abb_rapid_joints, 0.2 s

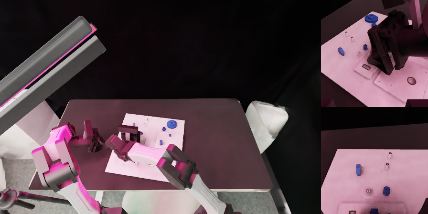R joints 57 136 102 -17 55 47, 396 145 37, 88 -14 -45, -17 -99 -2, 47. L joints 28 111 76 -65 61 101, 347 286 76, 33 -82 -48, -93 -38 0, 28. Camera -89 2 882, 65 -1 -76, -3 -100 -1
T_ROB_R: MoveAbsJ [57.5,135.9,101.8,-17.3,55.0,47.1], vmax, fine, tool0;
T_ROB_R: g_MoveTo 47.4;
T_ROB_L: MoveAbsJ [27.7,111.3,75.9,-64.7,61.1,101.3], vmax, fine, tool0;
T_ROB_L: g_MoveTo 28.3;

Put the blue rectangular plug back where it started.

T_ROB_R: MoveAbsJ [57.4,137.7,104.1,-19.1,56.3,47.4], vmax, fine, tool0;
T_ROB_R: g_MoveTo 47.3;
T_ROB_L: g_MoveTo 28.6;
